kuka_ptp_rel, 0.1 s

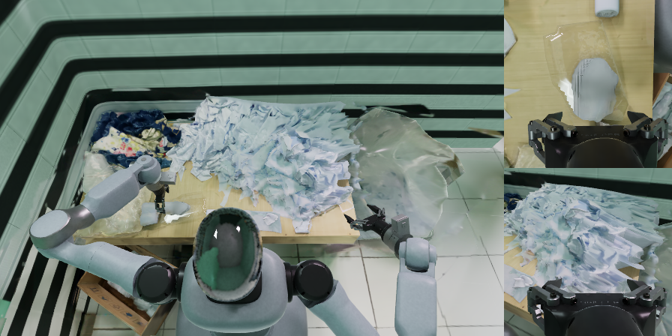R joints -144 50 111 123 57 -30 -46, 297 -444 251, 75 32 -58, 38 -93 -2, 102. L joints 148 22 -101 -103 -8 33 73, 420 334 83, 1 1 -100, -100 2 -1, 102. Camera -177 -46 1306, 54 0 -84, -2 -100 0

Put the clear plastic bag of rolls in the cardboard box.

L: PTP_REL {A1 1.77, A2 0.64, A3 0.44, A4 0.65, A5 -0.50, A6 0.18, A7 -2.13}
